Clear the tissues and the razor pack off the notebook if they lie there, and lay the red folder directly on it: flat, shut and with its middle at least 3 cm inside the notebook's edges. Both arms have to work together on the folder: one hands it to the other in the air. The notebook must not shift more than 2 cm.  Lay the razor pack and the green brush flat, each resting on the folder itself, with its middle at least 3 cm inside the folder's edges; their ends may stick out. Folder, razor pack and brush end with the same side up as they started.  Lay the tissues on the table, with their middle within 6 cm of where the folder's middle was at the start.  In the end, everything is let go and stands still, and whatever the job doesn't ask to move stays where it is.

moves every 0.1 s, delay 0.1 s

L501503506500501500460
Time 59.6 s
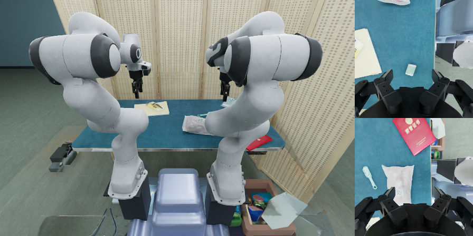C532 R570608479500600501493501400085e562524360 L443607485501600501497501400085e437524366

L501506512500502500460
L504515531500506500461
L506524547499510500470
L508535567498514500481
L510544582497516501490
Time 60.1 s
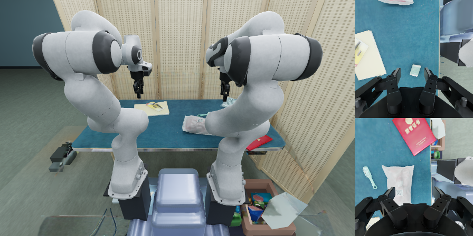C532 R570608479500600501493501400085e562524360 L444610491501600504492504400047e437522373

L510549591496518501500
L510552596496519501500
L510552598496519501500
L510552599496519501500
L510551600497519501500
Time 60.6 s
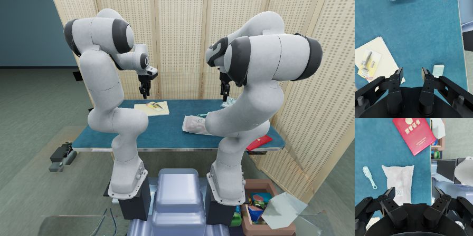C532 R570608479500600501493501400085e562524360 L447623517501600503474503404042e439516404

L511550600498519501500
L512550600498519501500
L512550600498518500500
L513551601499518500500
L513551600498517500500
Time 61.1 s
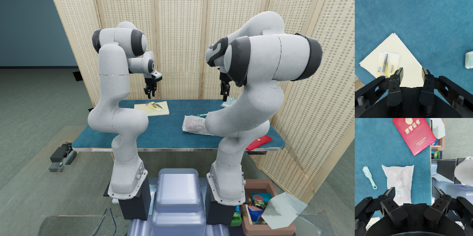C532 R570608479500600501493501400085e562524360 L450641552500600501451501413042e443528443

L513552590498514500500
L511552581497512500500
L507549561498508499500
L504545546498506499500
L501534529498504499500
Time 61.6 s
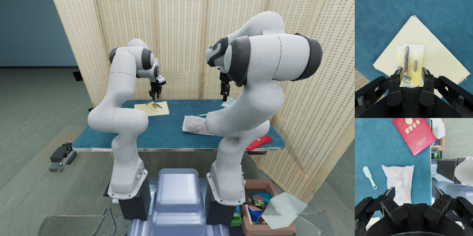C532 R570608479500600501493501400085e562524360 L454658579499600501439501421042e446548467

L500524518498503499500
L500512512
L500504508
L500500506
L500500505
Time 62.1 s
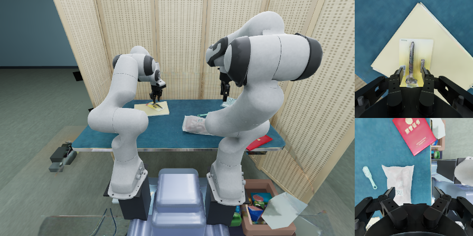C532 R570608479500600501493501400085e562524360 L454666583500600501438500422042e446557473

L500501504
L500502503
L500503503
L500503503
L500502502
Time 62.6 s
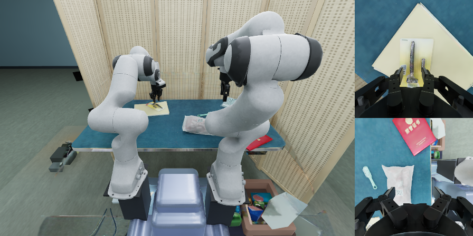C532 R570608479500600501493501400085e562524360 L454666584500600500437500423042e445558473

hold
hold
hold
hold
hold
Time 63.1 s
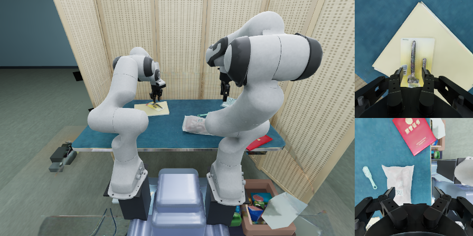C532 R570608479500600501493501400085e562524360 L454666585501600500436500423042e445559474

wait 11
R506501503499498503465 L501502498
R513503506498496506465 L502505498500501501500
R531508514497490515468 L502514497
R547514522496486523477 L503522497500502500500
R564524526500482531485 L503526498
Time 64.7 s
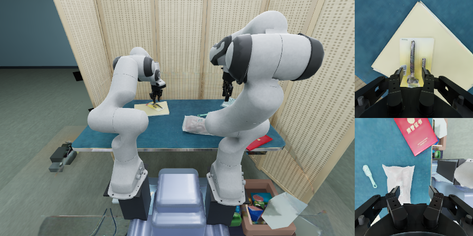C532 R575608480493600501498501400060e564523363 L454667584500600499436499423042e445559474

R576532528503480536494 L502526501
R581541521511481535500 L502520504
R581545513517484532500 L501514505503501500500
R557534509514489521500 L501508506503501500500
R552536497520492517500 L501506506503501500500
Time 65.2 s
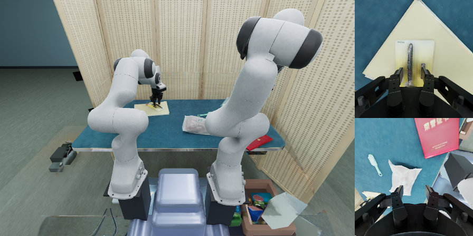C532 R604619484452587509515518403050e575517384 L455673582500600497435498424042e445562475

R548537490526494515500 L502505506503501500500
R536530490522496512500 L502505506503501500500
R540538474526500508500 L501505505
R540543465530503505500 L501504503
R529535470524503503500 L500503501
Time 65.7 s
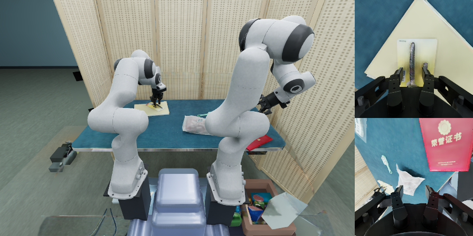C532 R620631479439572532512549413050e580517400 L455674584500600499435499424042e445562475

R523543456525508499500 L500501500500500500460
R517548448528512495500 L499500500500500500460
R504552438530517491500 L499499500500500500462
R496555429530521487500 L499499500500500500472
R482551431524522485500 L499499500500500500481
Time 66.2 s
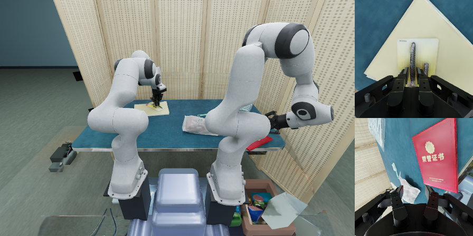C532 R630647461449558563504576435050e586520409 L455675584500600500435500424014e445563476

R473545438520523483500 L499499500500500500491
R469536451514520484500 L499499500500500500494
R468529462510518485500 L499499500500500500494
R475519474507513489500 L499495500500500500494
R482513483505509492500 L499490500
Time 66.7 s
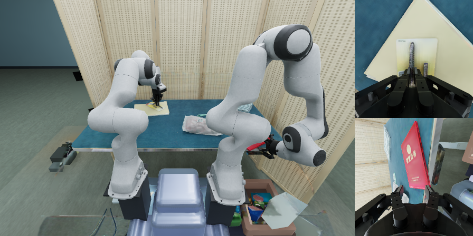C532 R621663439479549585505587451050e592522410 L455675584500600500435500424006e445562475

R491507491503505495500 L499477499
R497504496502503497500 L500465498
R499502499502502498500 L501455482
L502450464
L503456434
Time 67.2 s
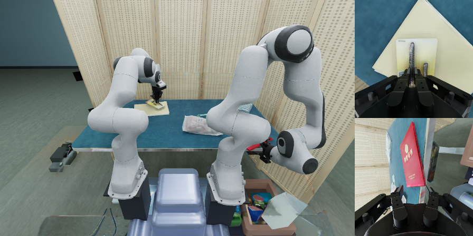C532 R618665436485548587506588453050e595523410 L455669586500600502435502424006e445560474

R499502499 L505463409497500500494
R498502499 L506474391
R498502499 L507482380
R498501500 L507490375
L506495374499497500494
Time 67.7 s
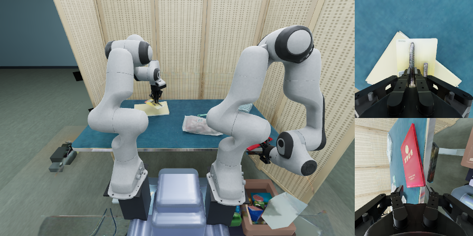C532 R618665436487547587506588454050e596524412 L457658559500600500433500426006e445537456

L505504378500497500494
L505511383500497500494
L504519402501497500494
L503525420501497500494
L502527448501497500494
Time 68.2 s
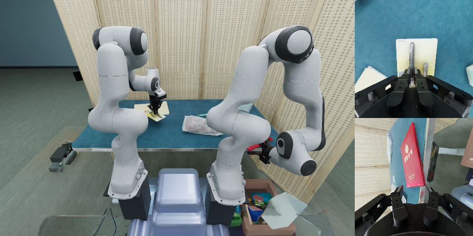C532 R617665436487547587506588454050e596524412 L460663522500600499433499426006e445524436

L501528469500497500494
L501525485500497500494
L502524494500497500494
L502522498500497500494
L502520499500497500494
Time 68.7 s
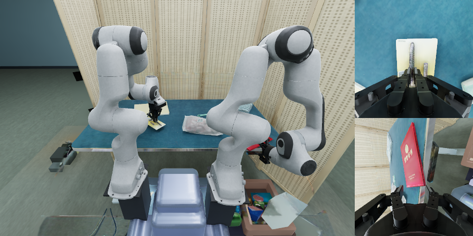C532 R617665436487547587506588454050e596524412 L460671512500600500433500426006e445523436

L502515499500497501494
L502511499499497501494
L502507499499497501494
Re498500503 L502505500500497500494
Re498500503 L501504500500497500494
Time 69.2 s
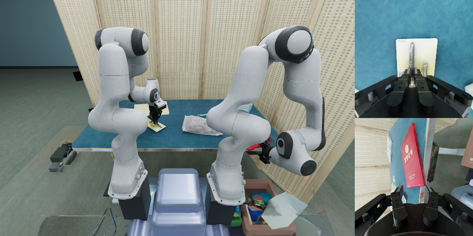C532 R618665436487547588507588454050e596524412 L460675511500600500433500426006e445525439

L501504500500497500494
L501504500499498500530
L501504500499498500530
L501502501500499500527
L501501501500500500518
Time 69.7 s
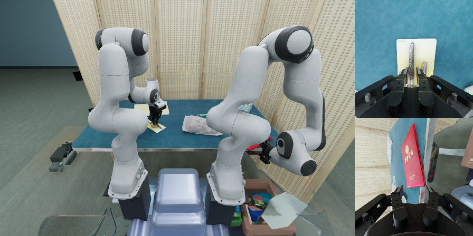C532 R618665436487546588507589454050e596524412 L460676511500600500435500424022e445525439

L501500502500500500509
hold
hold
hold
R499502499
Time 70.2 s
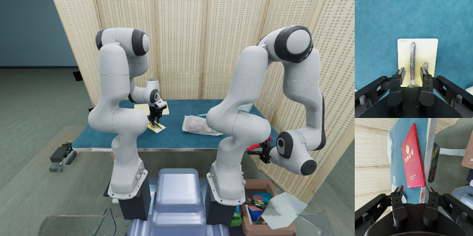C532 R618665436487546588507589454050e596524413 L460676511500600500435500424036e446525440

hold
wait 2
L500493499
L500487499
L500469499
L499451497
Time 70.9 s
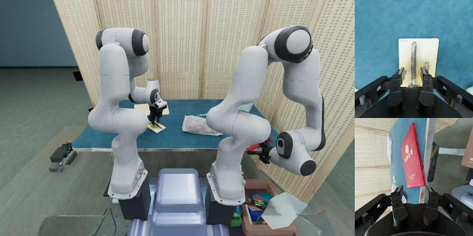C532 R617665436487547588506589454050e596524413 L461675512500600500435500424036e445525438

L498435496
L498426495
L498436493
L498451491
L499471489
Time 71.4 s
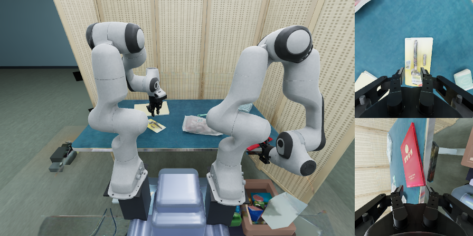C532 R617665436487547588506588454050e596524413 L461656514499600501435500424036e444519426

L499486489
L500495489
L500498489
L500498489
L500497490
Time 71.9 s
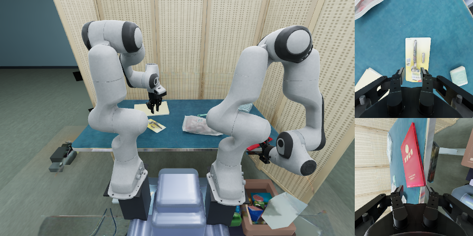C532 R618665436487547588506589454050e596524413 L460651514499600501435500424036e443518421

L500497491
L500496493
L500496495
L499497497
L499499498
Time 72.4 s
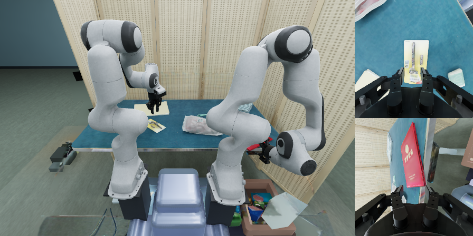C532 R618665436487547588506588454050e596524413 L461651511500600500436500424036e443518419

L499500500
hold
hold
hold
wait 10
R500505501504500500482
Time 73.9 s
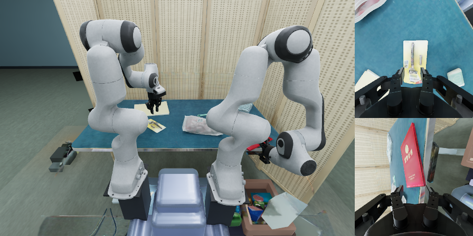C532 R618665436487547588506588454050e598525414 L460650511500600500435500424036e443517418

R500510501508500501482
R499524501517500502485
R498538498523499504493
R496546497525499506500
R494551497525498507500 L501500502
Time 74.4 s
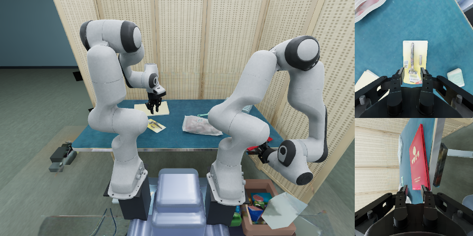C532 R618667439488529595507596472031e612537419 L460651511500600499435500424036e443517419

R494542502520498506500
R496528509515498504500
R498515518509497502500e516532503
R500505524505497501500e502508506
R502499524502498500500
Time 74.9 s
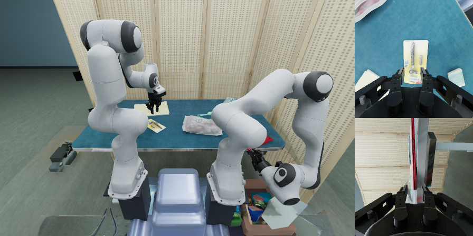C532 R615679442487506599500600494031e635566421 L460651511500600500435500424036e443517419

R503497521
R503497513
R503496508
R502496504497498500500
R502496503497498500500
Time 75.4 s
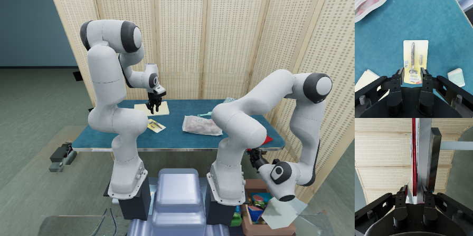C532 R615679447487503599500600497031e635567422 L460651511500600500435500424036e443517419

R502497503497498500468
R501497503497498500468
R501498502497498500471
R500498501497499501480
R500498500498500501488
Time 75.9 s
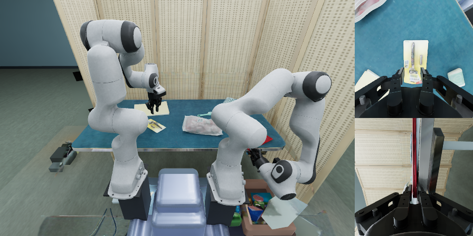C532 R615679448485504599501600497011e634565422 L460651511500600500435500424036e443517419

R500500498498500501491
R500501498499500501491
R500502498500500501491
R500502498
R500502498
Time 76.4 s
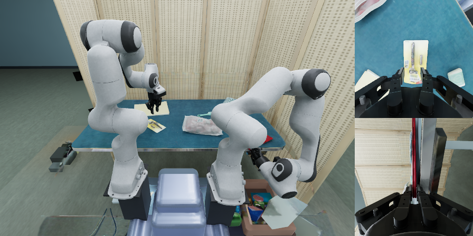C532 R616678449485505599501600495009e633563423 L460651511500600500435500424036e443517419

R500502498
R500502498
R500502498
R500502498
R500502498
R500502498
R500502498
R500502498
R500502498
R500502498
R500502498
R500502499
R500502499
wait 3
